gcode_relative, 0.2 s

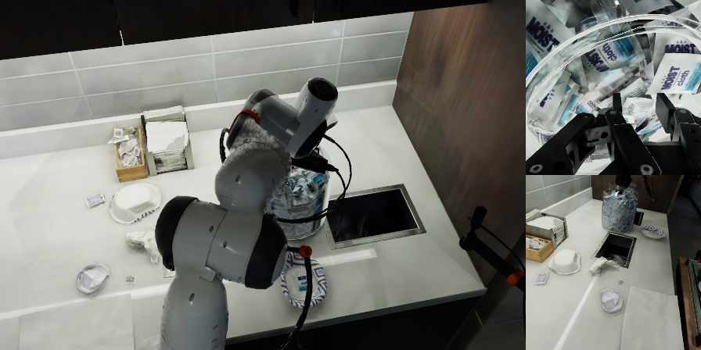R 595 -281 213, 24 17 -96, 27 94 23, 38. Camera -359 -95 1322, 63 -8 -77, -13 -99 0

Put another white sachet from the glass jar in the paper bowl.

G91 G1 X0.6 Y-0.5 Z-2.4 A0.0 B0.0 C0.0 S38.2
